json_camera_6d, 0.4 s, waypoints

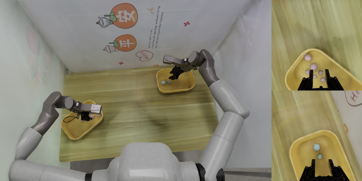R 227 -98 1207, -38 26 89, 24 -90 36, 33. L -266 149 1117, 31 40 86, -15 92 -37, 29. Camera 1201, -2 -38 -92
{"right": {"position": [0.227, -0.098, 1.207], "rotation": [-0.893, -0.349, -0.284, 0.237, -0.901, 0.364], "gripper": 0.033}, "left": {"position": [-0.266, 0.149, 1.117], "rotation": [0.938, 0.011, -0.347, -0.148, 0.917, -0.372], "gripper": 0.029}}

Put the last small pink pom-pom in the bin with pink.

{"done": true}
